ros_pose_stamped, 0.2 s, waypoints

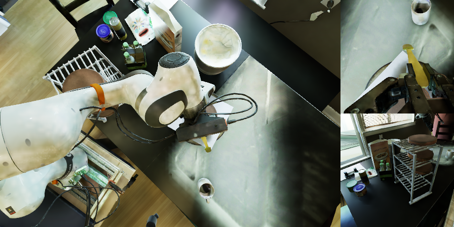R 474 -460 346, -25 -52 -82, -74 65 -18, 20. Camera 430 -375 968, 7 9 -99, 54 -84 -4
pose: {position: {x: 0.4744, y: -0.4598, z: 0.3461}, orientation: {x: 0.368, y: -0.880, z: 0.199, w: 0.226}}
gripper: {position: 0.0205}

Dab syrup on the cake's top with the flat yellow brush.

pose: {position: {x: 0.4429, y: -0.4759, z: 0.3554}, orientation: {x: 0.384, y: -0.881, z: 0.171, w: 0.220}}
gripper: {position: 0.0003}
